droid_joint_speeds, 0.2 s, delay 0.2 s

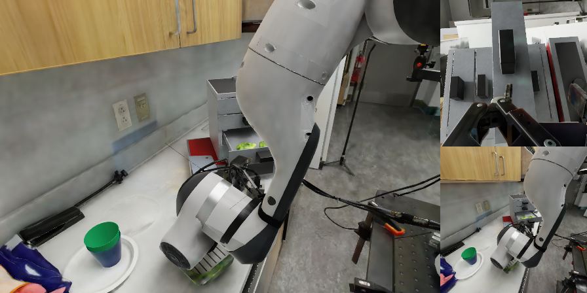R joints 30 46 1 -108 -69 83 70, 523 13 163, 15 -99 -6, 5 6 -100, 68. Camera 241 512 545, 53 -70 -47, -80 -59 -3

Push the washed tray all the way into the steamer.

[-0.13, 0.07, -0.12, 0.18, -0.15, 0.14, -0.17, 0.23]
